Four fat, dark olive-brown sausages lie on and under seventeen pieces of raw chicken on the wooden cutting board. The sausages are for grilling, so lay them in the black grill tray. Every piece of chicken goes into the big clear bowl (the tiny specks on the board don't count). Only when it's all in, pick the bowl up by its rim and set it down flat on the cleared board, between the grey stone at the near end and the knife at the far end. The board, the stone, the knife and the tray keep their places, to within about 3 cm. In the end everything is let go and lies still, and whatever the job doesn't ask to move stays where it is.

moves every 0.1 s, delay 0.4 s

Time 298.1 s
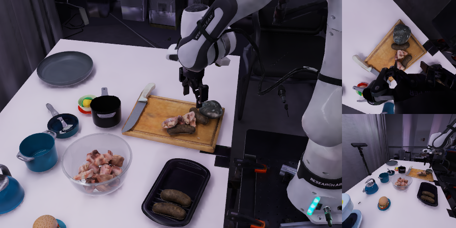C542 R520713501501600500550500413080e574565438

R497544506
R497534505
R497530505
R497526505
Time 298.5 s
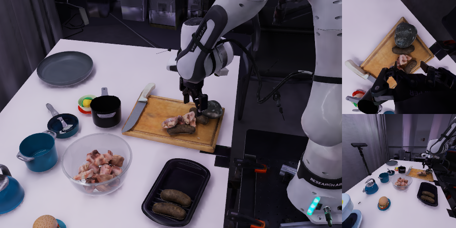C542 R520725503502600500550499413080e567572446

R497519504
R497515504
R497509503
R496504503
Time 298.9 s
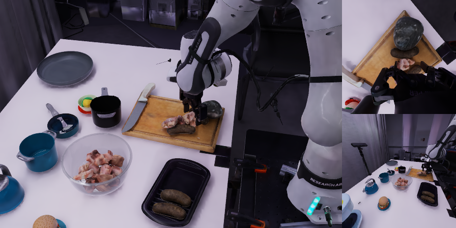C542 R520735503502600500550499414080e563578451

R497501503
R497499502
R497499502500499502460
R498499501500499502460
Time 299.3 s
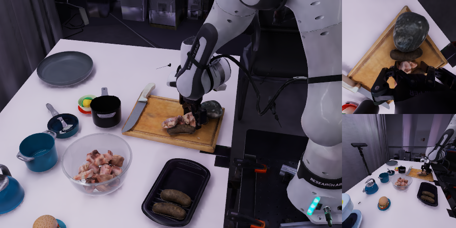C542 R520739504502600500550499414080e561580453

R498499501500499502460
R498500500500500502460
R499500498500500501460
R500500498500500500460
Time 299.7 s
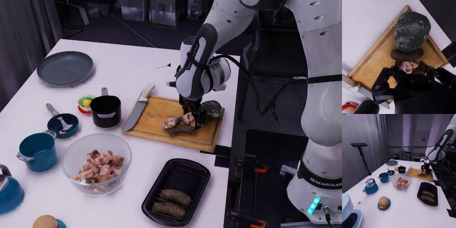C542 R520739504502600500551499414067e561581454

R500500498500500500460
R500501498500500500460
R500501498
R500501498
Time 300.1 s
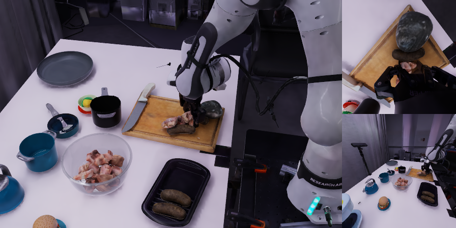C542 R519739505500600500551500414058e561581454

R501500498
R501500498
R501493498
R501485498
R501469498
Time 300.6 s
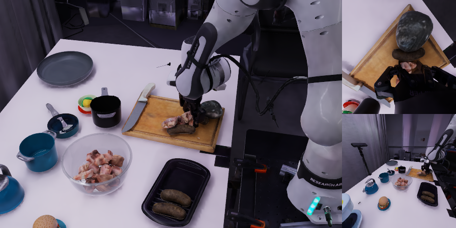C542 R519739505500600501551501414058e562580453

R501454498
R499433495
R497419491
R484420478
R473427465
R467447459
R467464458499502498490
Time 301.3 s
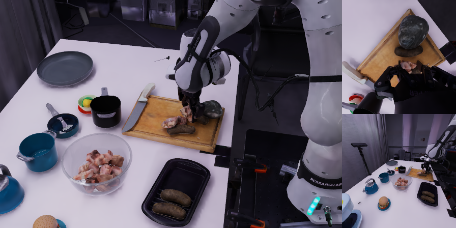C542 R517727505499600501552501414058e565575448

R472477464500503497490
R483485476500503497490
R487487483500503497490
R489487488500503497490
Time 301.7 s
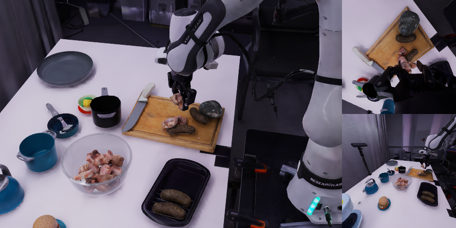C542 R505710496497600500553502415058e570567438

R489486490501503497490
R489486492501502497490
R490486493501502496490
R493487495501502496490
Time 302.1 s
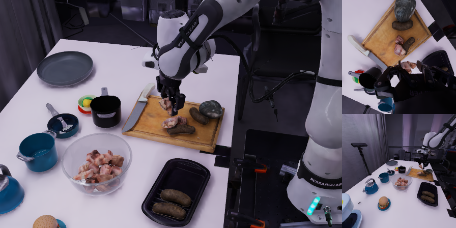C542 R499709487497600499553501415058e569566434

R495487497501502496490
R496488499501502497490
R496489499501503497490
R496489499501503497490
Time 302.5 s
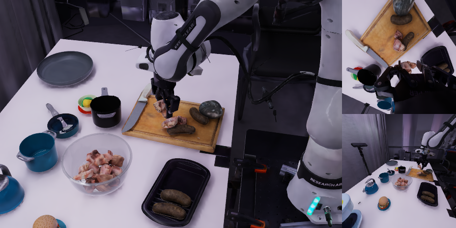C542 R494708484497600499553501415058e568566433

R498489500501503497490
R499490501501502497490
R501490503501502497490
R503491503501502496490
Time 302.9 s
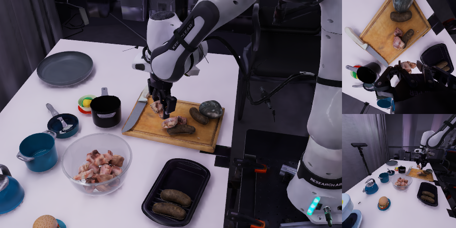C542 R492707482497600499553501415058e568566433

R503491504501502496490
R503491504501502497490
R502491504501502498490
R502493503
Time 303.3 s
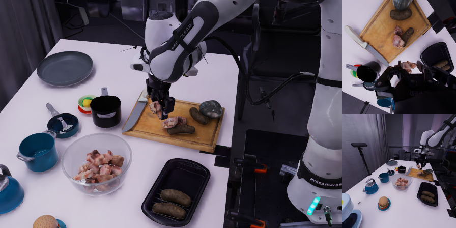C542 R491707481497600499553501415058e568566432

R503496502
R502498501
R502500501
hold
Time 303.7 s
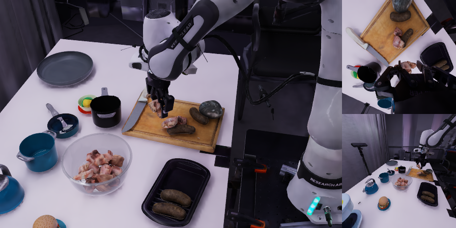C542 R492705482500600500552500414058e568566432

hold
hold
R500502499
hold
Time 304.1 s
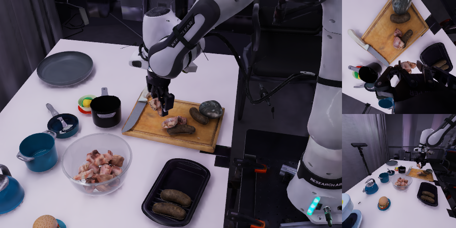C542 R492704483500600500551500414058e569565432

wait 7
R489501490
R478502479
R475502477
R469503473
R465504472
R463505473
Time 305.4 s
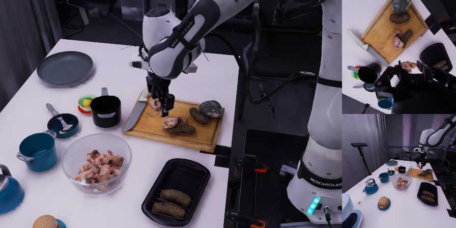C542 R491705480500600500551500414058e568565431

R461506471
R460507470
R461507472
R461507471
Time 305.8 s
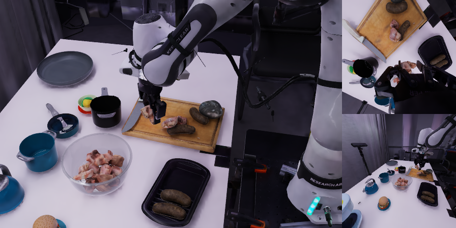C542 R483705471500600500552500415058e565566429

R460506470
R462506471
R461506470
R461506469
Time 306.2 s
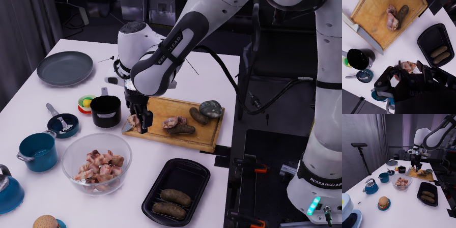C542 R473706461499600501552501415058e561568428

R462507470
R462511470
R462515470
R464517472
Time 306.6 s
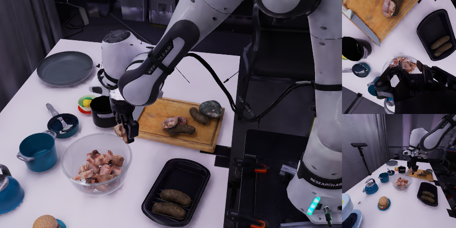C542 R464707452499600501552501415058e556571426

R466526475
R469534478
R473537482
R477544488
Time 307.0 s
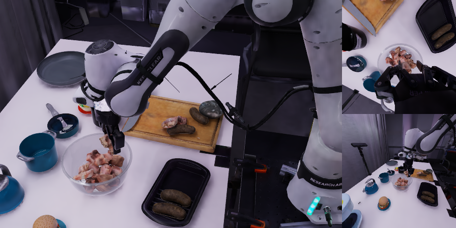C542 R454709442499600501552501415058e550575425

R480548493
R483542497
R486534500
R488520502
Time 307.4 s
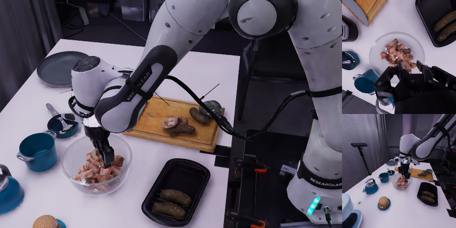C542 R449718436501600500552500415058e542581425

R489510502
R489503502501501501515
R490501501501501501515
R491501501501501501515
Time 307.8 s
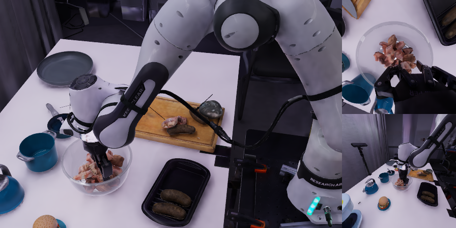C542 R448729435501600500552499415058e537588425

R493502501500501501509
R494503501
R496503501
R498503501
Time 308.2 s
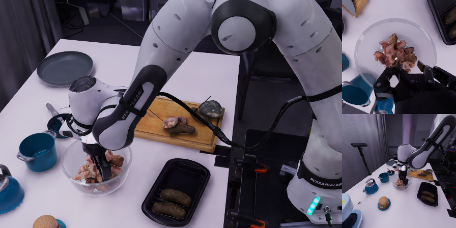C542 R446729435501600500552500415073e536589426

hold
hold
hold
hold
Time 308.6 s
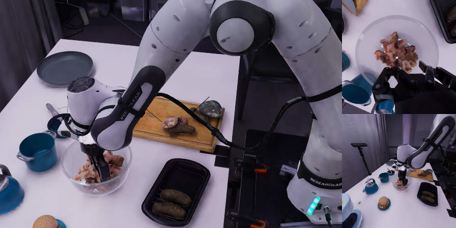C542 R445730435500600500551500414073e536590426

R501484501
R501469501
R510451507500502500485
R520436511500504499485
R534441517499508498487
R546450519498510498500
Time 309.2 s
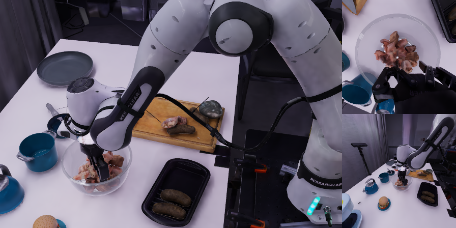C542 R444729436499600500551501414073e537589426

R551464518498511497500
R555477519498511497500
R555484519498511498500
R554488519497511498500
